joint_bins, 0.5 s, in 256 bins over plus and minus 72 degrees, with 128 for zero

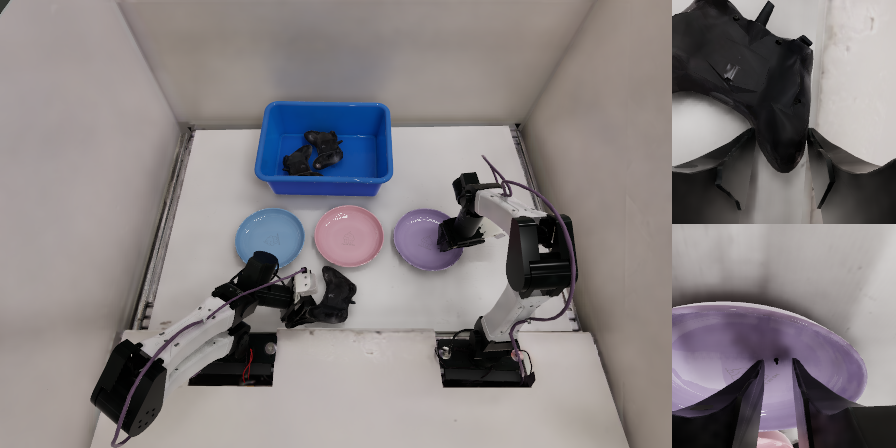R joints 6 101 62 -51 3 82, 290 -246 24, -1 -5 -100, -98 -22 2, 22. L joints -30 44 8 -12 49 26, 91 115 37, 1 -88 -48, -97 -12 21, 45. Camera -175 39 967, 49 2 -87, 3 -100 -1

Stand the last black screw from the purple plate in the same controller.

128 128 128 128 128 128 60 128 128 128 128 128 128 113
